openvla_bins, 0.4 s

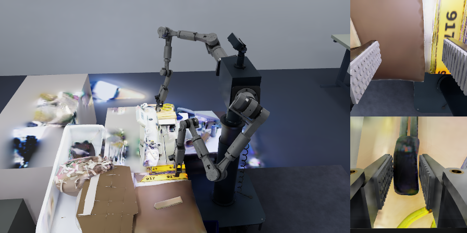R -141 -60 2456, -32 83 46, -26 -54 80, 26. L 6 312 1753, -11 83 55, -14 -56 82, 59. Camera 1365, 0 -83 -56

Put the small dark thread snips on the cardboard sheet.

128 128 129 128 128 128 51 128 128 128 128 128 128 193
